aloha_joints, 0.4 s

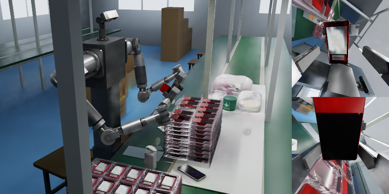R joints 132 -92 -125 -68 98 61 -129, 403 140 330, -5 99 -9, 50 10 86, 58. L joints -100 -95 74 -115 -92 106 -62, 381 203 352, 1 -100 1, 47 1 88, 80. Camera 857 -1616 978, -32 88 -34, 94 34 0
[-1.742, -1.659, 1.292, -2.006, -1.611, 1.853, -1.090, 0.99, 2.308, -1.605, -2.178, -1.192, 1.702, 1.070, -2.258, 0.73]

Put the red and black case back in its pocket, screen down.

[-1.808, -1.640, 1.320, -1.997, -1.607, 1.825, -1.140, 1.00, 2.355, -1.686, -2.124, -0.969, 1.863, 1.133, -2.518, 0.21]
